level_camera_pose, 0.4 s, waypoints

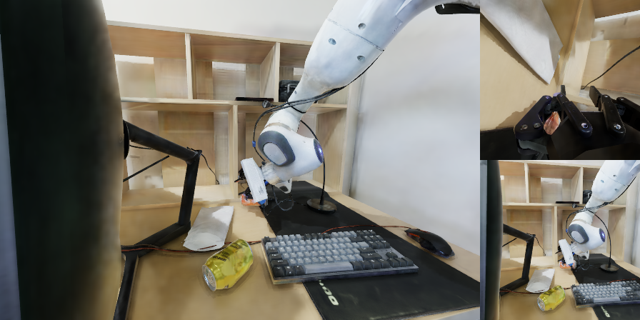R -3 217 637, -62 51 60, -31 -86 41, 50. Camera 340, 0 16 99, 100 0 0
R499554409438551560469414541050

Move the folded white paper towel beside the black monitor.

R500553405436548560472413540050
